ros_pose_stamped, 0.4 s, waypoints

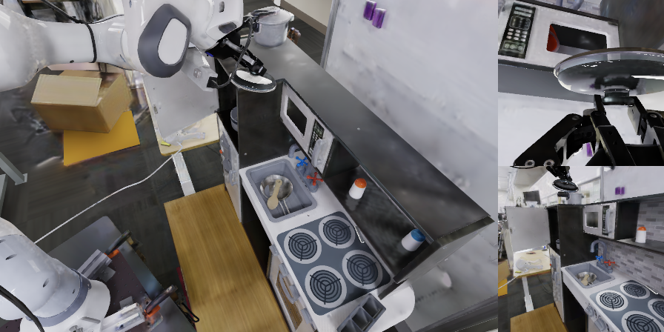R 649 -37 465, 70 -11 -71, 16 99 0, 31. Camera 189 -473 816, 46 47 -75, 71 -70 0
pose: {position: {x: 0.6489, y: -0.0369, z: 0.4652}, orientation: {x: 0.071, y: 0.921, z: -0.032, w: 0.382}}
gripper: {position: 0.0314}

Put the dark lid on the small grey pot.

pose: {position: {x: 0.5830, y: 0.0510, z: 0.3488}, orientation: {x: 0.013, y: 0.955, z: 0.035, w: 0.295}}
gripper: {position: 0.0001}
